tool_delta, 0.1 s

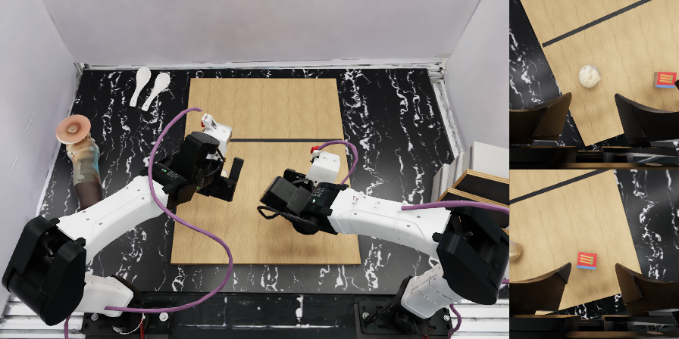R 130 863 425, 21 68 70, 95 1 -30, 90. L -97 849 483, 25 72 65, 93 0 -36, 91. Camera 953, 0 86 51, 100 0 0

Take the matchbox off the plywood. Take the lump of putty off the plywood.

R495500486491499504500 L504499500501501499500
